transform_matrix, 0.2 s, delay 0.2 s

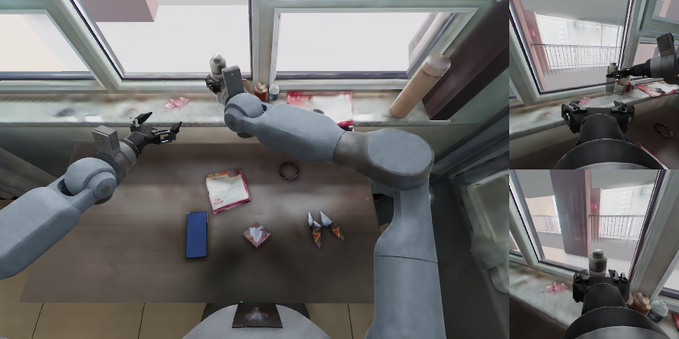R 793 121 297, 87 31 -38, 34 -94 0, 67. L 622 276 283, 87 -32 -38, -35 -94 0, 103. Camera 150 0 906, 43 1 -91, 0 -100 -1
right matrix: 0.359 0.339 0.869 0.793 0.130 -0.941 0.313 0.121 0.924 0.000 -0.382 0.297; gripper: 0.067
left matrix: 0.357 -0.345 0.868 0.622 -0.131 -0.938 -0.320 0.276 0.925 0.000 -0.380 0.283; gripper: 0.103

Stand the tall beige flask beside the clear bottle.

right matrix: 0.362 0.341 0.868 0.757 0.131 -0.940 0.314 0.109 0.923 0.000 -0.385 0.323; gripper: 0.068
left matrix: 0.357 -0.346 0.868 0.622 -0.132 -0.938 -0.319 0.276 0.925 0.000 -0.380 0.283
